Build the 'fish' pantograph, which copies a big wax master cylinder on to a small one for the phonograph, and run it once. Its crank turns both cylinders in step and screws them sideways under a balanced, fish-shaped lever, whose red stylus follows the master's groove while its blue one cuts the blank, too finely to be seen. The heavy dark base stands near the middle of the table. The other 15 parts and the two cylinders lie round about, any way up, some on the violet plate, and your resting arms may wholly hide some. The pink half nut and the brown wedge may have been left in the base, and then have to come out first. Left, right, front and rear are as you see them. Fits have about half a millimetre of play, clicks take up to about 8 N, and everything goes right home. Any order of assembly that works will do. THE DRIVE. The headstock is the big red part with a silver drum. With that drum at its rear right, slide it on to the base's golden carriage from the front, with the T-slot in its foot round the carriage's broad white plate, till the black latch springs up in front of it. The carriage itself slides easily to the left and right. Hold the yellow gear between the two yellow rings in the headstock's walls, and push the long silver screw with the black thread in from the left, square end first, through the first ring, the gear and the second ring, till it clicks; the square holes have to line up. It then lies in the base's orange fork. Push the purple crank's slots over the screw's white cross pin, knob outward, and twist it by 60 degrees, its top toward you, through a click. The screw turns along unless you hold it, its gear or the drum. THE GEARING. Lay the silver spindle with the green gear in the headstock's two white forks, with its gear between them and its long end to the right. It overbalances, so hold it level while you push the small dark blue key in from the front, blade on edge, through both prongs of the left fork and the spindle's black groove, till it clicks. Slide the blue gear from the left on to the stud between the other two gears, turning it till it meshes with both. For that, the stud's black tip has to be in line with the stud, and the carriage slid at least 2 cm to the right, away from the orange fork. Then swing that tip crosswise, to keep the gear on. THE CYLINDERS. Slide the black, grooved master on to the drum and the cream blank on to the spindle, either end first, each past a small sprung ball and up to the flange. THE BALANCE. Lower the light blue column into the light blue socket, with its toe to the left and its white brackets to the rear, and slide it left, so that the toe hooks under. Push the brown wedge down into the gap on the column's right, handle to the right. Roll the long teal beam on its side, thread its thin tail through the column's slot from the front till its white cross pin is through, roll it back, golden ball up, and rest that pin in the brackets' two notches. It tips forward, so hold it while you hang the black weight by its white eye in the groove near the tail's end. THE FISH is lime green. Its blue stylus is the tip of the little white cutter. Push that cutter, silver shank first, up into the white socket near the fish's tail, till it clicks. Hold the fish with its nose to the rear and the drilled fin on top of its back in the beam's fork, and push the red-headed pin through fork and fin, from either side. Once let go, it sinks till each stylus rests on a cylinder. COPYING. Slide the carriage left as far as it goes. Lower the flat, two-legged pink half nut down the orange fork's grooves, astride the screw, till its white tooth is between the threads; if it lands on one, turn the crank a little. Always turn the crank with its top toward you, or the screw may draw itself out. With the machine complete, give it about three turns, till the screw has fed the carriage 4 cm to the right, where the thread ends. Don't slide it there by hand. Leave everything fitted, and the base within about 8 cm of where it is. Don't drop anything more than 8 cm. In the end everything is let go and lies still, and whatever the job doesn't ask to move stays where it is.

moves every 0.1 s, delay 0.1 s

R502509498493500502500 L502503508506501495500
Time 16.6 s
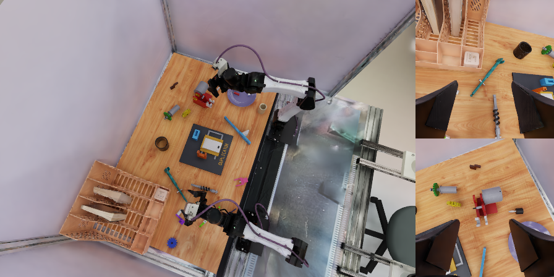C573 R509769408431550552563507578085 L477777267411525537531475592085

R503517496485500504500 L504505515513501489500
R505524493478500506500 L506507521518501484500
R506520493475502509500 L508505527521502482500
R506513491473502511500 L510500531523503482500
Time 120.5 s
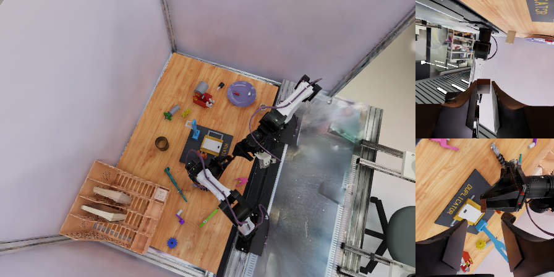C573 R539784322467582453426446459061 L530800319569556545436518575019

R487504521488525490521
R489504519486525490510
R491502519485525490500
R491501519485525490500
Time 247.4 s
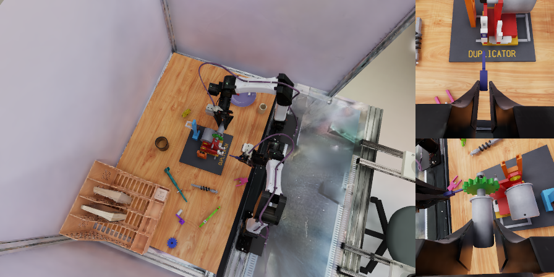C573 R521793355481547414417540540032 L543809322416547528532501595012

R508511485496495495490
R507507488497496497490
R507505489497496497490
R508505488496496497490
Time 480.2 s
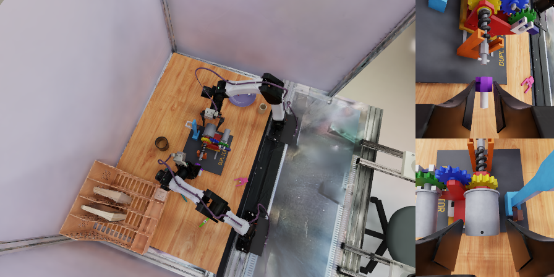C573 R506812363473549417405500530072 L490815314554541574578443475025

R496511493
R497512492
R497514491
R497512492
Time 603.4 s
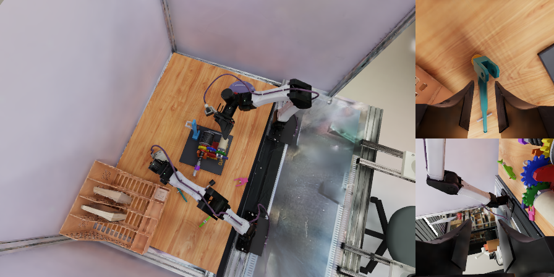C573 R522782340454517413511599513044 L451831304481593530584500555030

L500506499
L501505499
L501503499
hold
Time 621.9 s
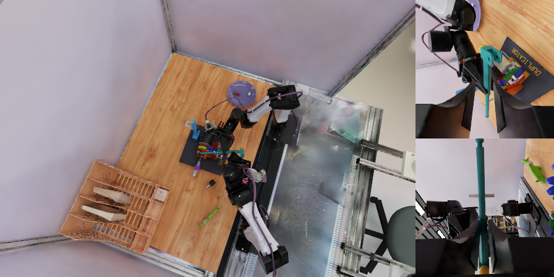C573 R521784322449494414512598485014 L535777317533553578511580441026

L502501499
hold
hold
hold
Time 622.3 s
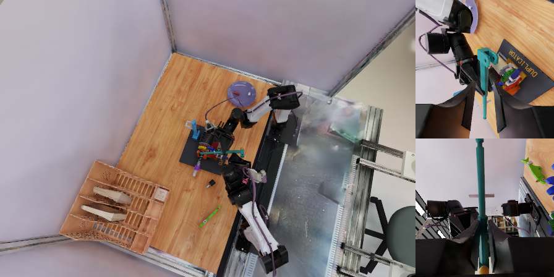C573 R521784322449494414513598485014 L536778317534554577511579440026

hold
R495500514501506501490 L496504500497495496516
R491500529503511503490 L494509499494491492516
R490499533504512504490 L493510498493489491512
R488495541506515506490 L491513497490486489500
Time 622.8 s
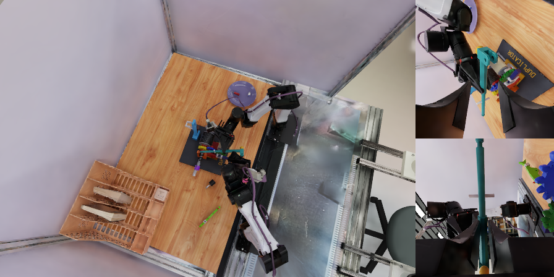C573 R520786326446495416513598486014 L536779317535554577514578439041

R490493542507516507490 L488515495489483487500
R493496535507513505490 L488514495489484489500
R494499535507514504490 L487517493488482488500
R494502534507514503490 L486518492486480487500
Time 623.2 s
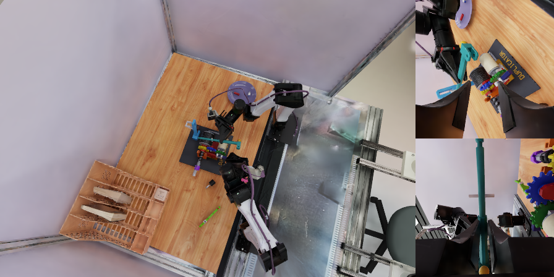C573 R517784337435495424505599490014 L535782316533556576529570435041

R495503535507514502490 L485520491485477486500
R495502535507514502490 L484521490484476485500
R496501524505510502490 L485520489484475484500
R497501514503507501490 L486520488484474484500
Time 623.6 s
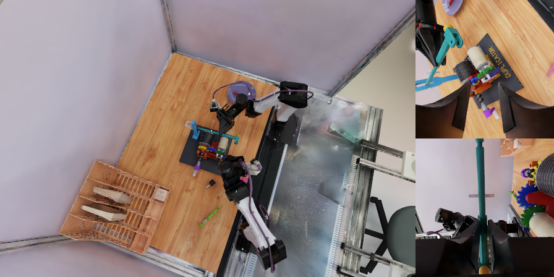C573 R516784347427497432501600495014 L533786315529561573548557433041

R497501507502504500490 L487519488485473485500
R497500506501504499490 L487519488485473485500
R497500506501504499490 L487518488485473485500
R497499505501504500490 L487519488485473485500
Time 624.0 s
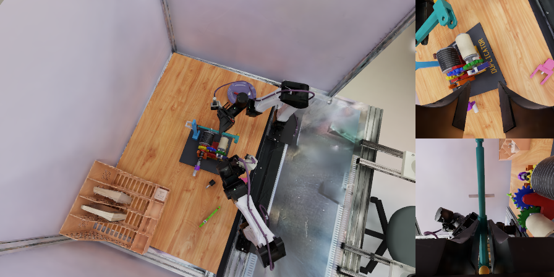C573 R516785348425498433501600497014 L531791312524567570568540439041

R497498505501503500490 L488518487485472486500
R498498504 L489516487486472487500
R499499503 L490515487486472487500
L490515487486472487500
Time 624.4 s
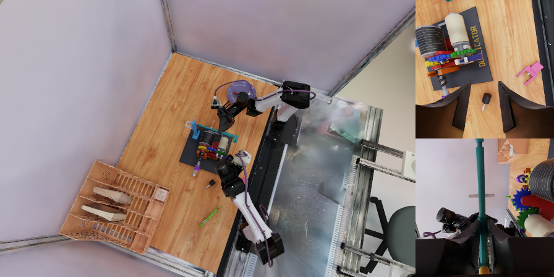C573 R516785349424499436501600497014 L529795310520572566584522451041

L490515487486471488500
L490514487487471488500
R500498499 L490513487487470489500
R500498499 L490513488487470489500
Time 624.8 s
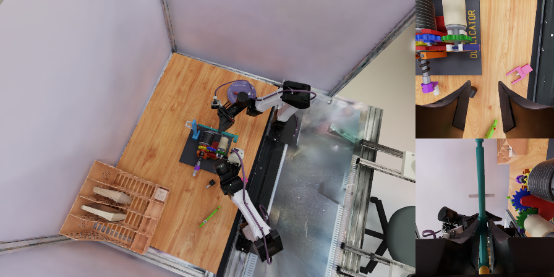C573 R516785349423500436502600497014 L528799307515578561595506469041

R500498499 L490512489487470489500
R500498499 L491513489488470490500
R500498499 L491512488488470491500
R500498499 L491511488488469491500
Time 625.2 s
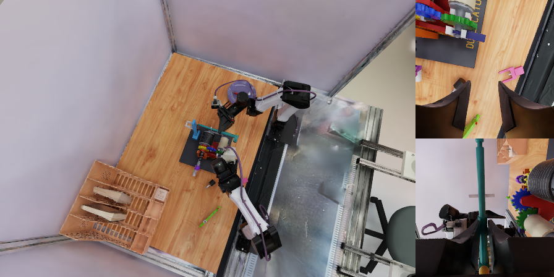C573 R516785349423500436502600497014 L527802306511582556599492492041

L491512488488469491500
L491511489488469492500
L491511489488469493500
L491510490489469493500
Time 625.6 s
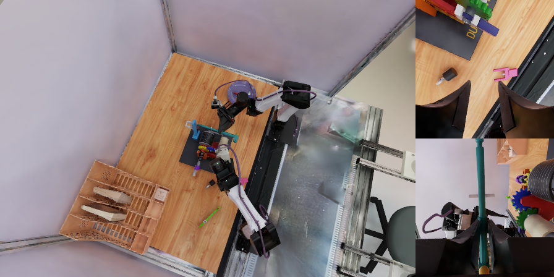C573 R516785349423500436502600498014 L526805303507587549597482518041

L491510490489468494500
L490510490489468494500
L490510490489468495500
L490509491489468495500
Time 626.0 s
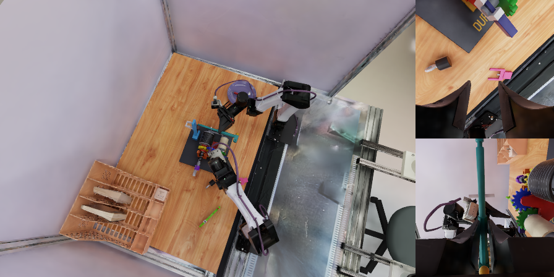C573 R516785349423500436502600498014 L525808302503590543587477543041

L490509490489468496500
L490509490489467497500
L489510490489467497500
L488510490489467498500
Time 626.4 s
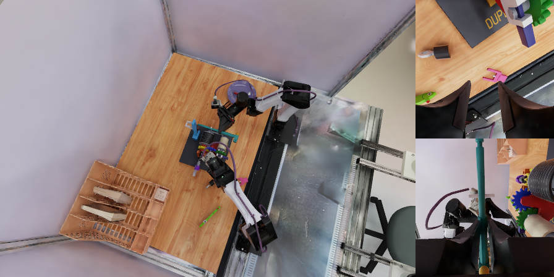C573 R516785349423500436502600498014 L524810301499594535571476566041

L488510491489467498500
L487509491490467499500
L488509491490467500500
L487509490490467500500
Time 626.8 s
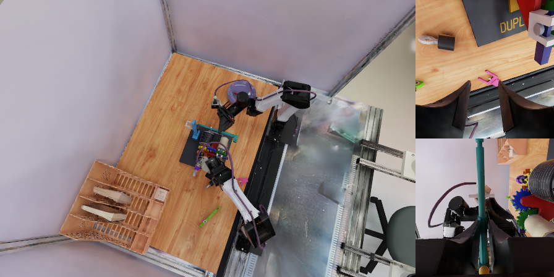C573 R516785349423499436501600498014 L523812300496596527550478584041

L486509490489467501500
L485510490489467501500
L485510489489467502500
L485510488490467503500
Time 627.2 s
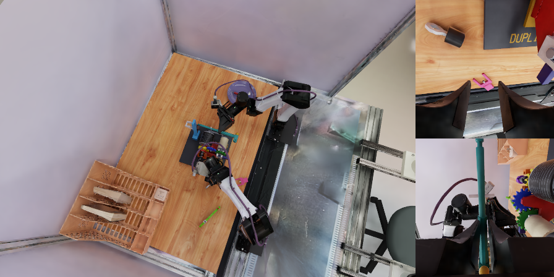C573 R516785350423499436501600498014 L521814300493598519525483595041

L485510488490467504500
L484510488490466505500
L483510487489466505500
L482510486489466505500
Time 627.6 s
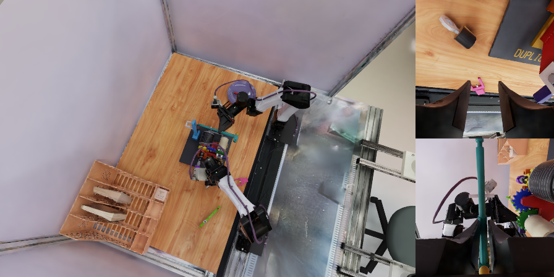C573 R515785350423499436501600498014 L519817299490599511498489599041

L481510486489467506500
L481510485489467507500
L481509484489468508500
L482508484490470508500
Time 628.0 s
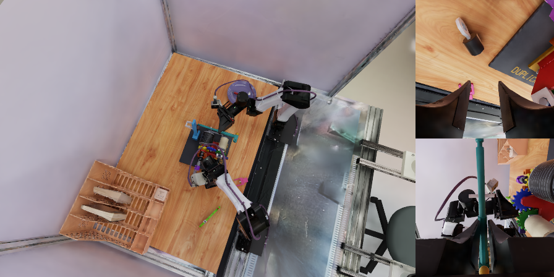C573 R515785349423499436501600498014 L515819299487599502471494595041

L483506484491475508500
L484506484491478508500
L484506484491479508500
L486505484491482507500
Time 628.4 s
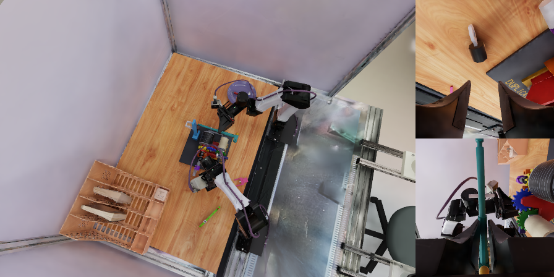C573 R515785349423499436501600498014 L513821298485599496451496587041

L486505484491483507500
L487504484491484508500
L488504484491487507500
L490503484492491506500
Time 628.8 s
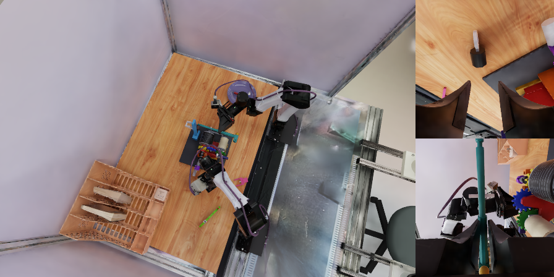C573 R515785349423499436501600498014 L510822297484598491440497580041

L492502485492494505500
L493501485493496505500
L493501486493497505500
L493501486493497505500
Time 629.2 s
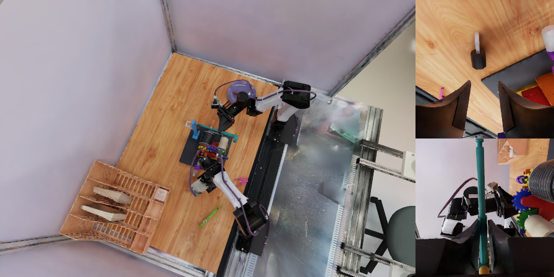C573 R515785349423499436501600498014 L510822297483598490437497577041

L494501487493497504500
L496501489495498503500
L497501492496499502500
L499501496
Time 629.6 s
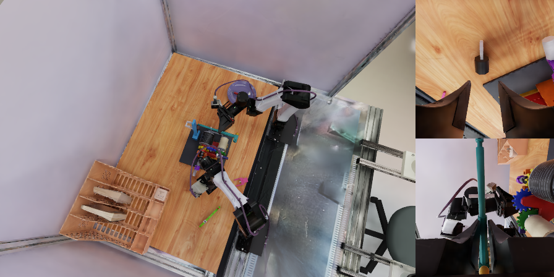C573 R515785349423499436501600498014 L508822294480597485435499576041

L500501498
hold
L501502501
L502501501
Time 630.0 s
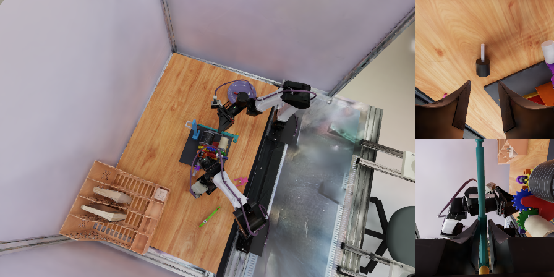C573 R515785349423499436501600498014 L508822293479596483434499575041

L501501501
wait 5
L502510500
L502517500
L502523499500499500500
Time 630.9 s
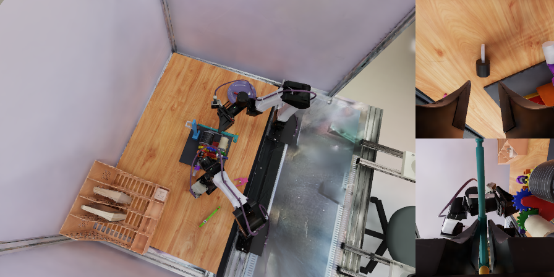C573 R515785349423499436501600498014 L508823293479596483434499575041

L502525499
L501521501
L500517502
L500513502
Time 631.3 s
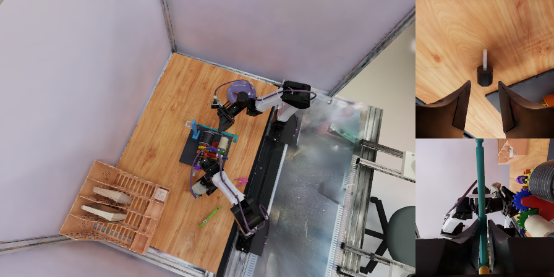C573 R515785349423499436501600498014 L508829293480596482434501575041

L501513501
L502513500
L502514500
L502514500
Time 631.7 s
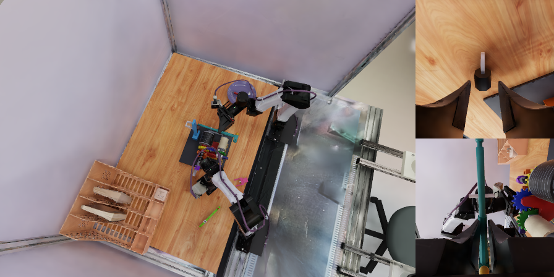C573 R515785349423499436501600498014 L508831293480596482434500575041

L502511500
L502508500
L503506499
L503505499
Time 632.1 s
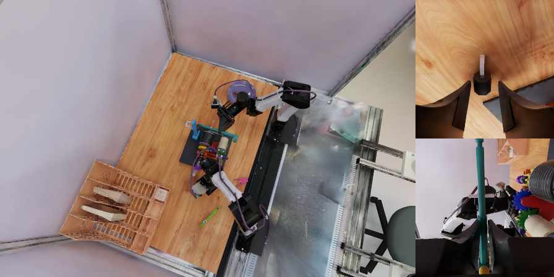C573 R515785349423499436501600498014 L508833293480596482434500575041

L503505499
L503505499
L503504499
L502502500
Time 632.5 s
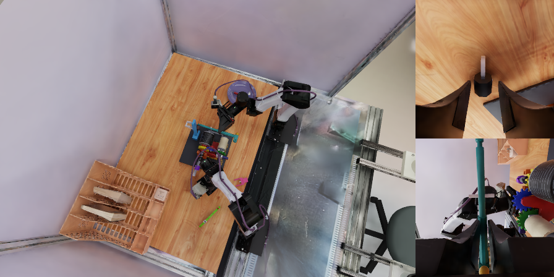C573 R515785349423499436501600498014 L508834293480596482434500575041

L502501501
hold
hold
hold
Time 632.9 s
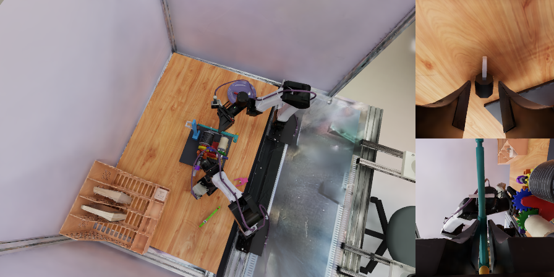C573 R515785349423499436501600498014 L508834293480596482433500574041

hold
L501500500500501499460
L501500500500501499460
L501500499500501499473
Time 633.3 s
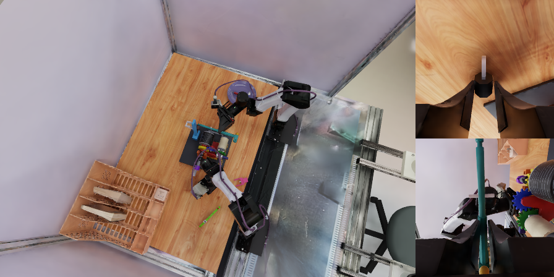C573 R515785349423499436501600498014 L508834293479596483433499575027

L501500499500500499475
L500500499500500499475
L500500499500500499475
L500494499
L501487499
L501474499
L501461499
L499461501
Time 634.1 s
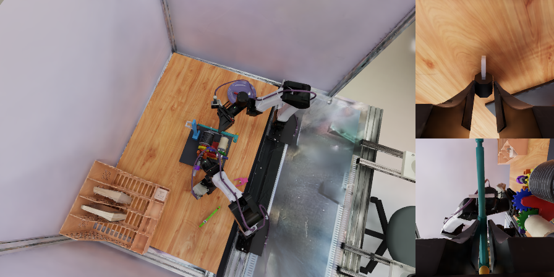C573 R515785349423499436501600498014 L509834292481596481433502575026

L495465505503500502490
L496476503502500502490
L497483501
L496484503
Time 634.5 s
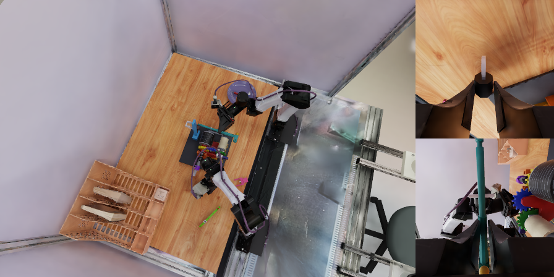C573 R515785349423499436501600498014 L510829292482596480433503575026

L495484505503500503490
L495485505503500503490
L496488504502500502490
L497493501
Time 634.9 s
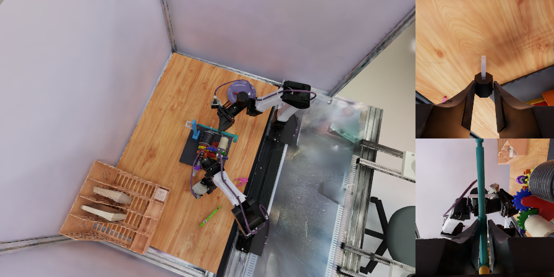C573 R515785349423499436501600498014 L509825293481596482433501575026

L498499500
L499502498
L499502498
L499502499
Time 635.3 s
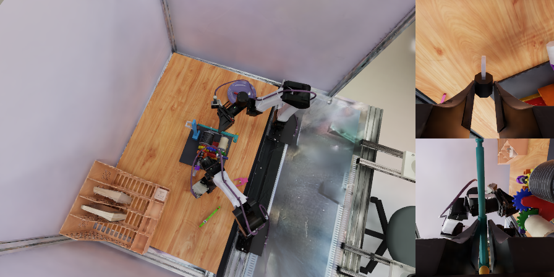C573 R515785349423499436501600498014 L509824293480597483433500575026

L499502499
L499502499
L499502499
L499502499
L500502499
L500502499
L493495502508502502490
L485488505516502503490
L479479507523504506490
L477472510527505508490
L478469512528508510490
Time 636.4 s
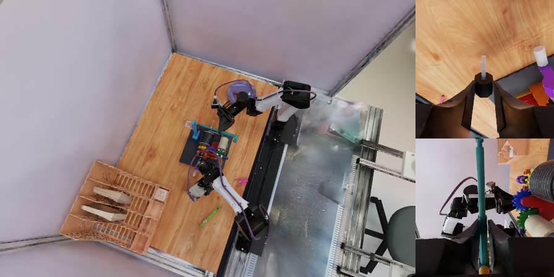C573 R515785349423499436501600498014 L504820292477597493434490574026

L478470515528509511490
L478469513527510513490
L477466513527511515490
L477461512526512519490
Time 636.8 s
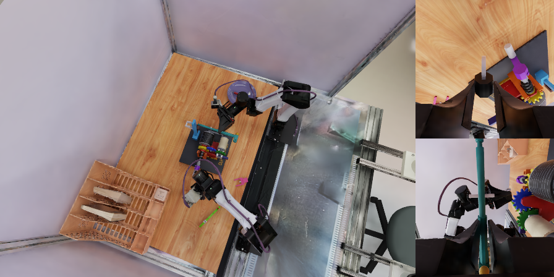C573 R515785349423499436501600498014 L498811292467593515439467572026

L477458511525512521490
L478456509524513523490
L479454508523513525490
L480453506521513527490
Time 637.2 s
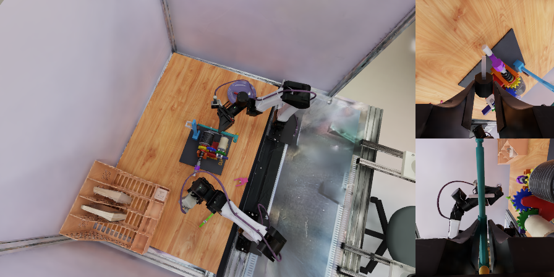C573 R515785349423499436501600498014 L492802290454582533451445568026

L482451505519513528490
L485452505517513528490
L486455505515512527490
L490460506513511525490
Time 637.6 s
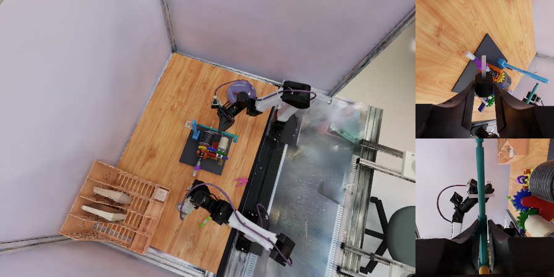C573 R515785349423499436501600498014 L487791286441567546469429563026

L491463506512510523490
L493470509510509518490
L494476510509508514490
L496481512507507511490
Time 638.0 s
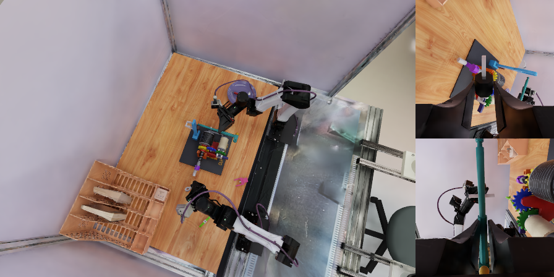C573 R515785349423499436501600498014 L486785285435556551482423561026

L497484511507506509490
L497485511507505508490
L497485511507505508490
L497485510506504508490
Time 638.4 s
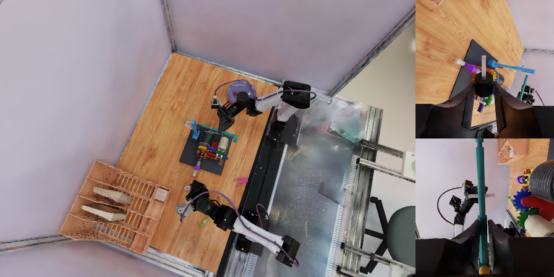C573 R515785349423499436501600498014 L486785285435554554485422560026

L496484508506503507490
L495485506504502506490
L495489504503501505490
L496494502502500503490
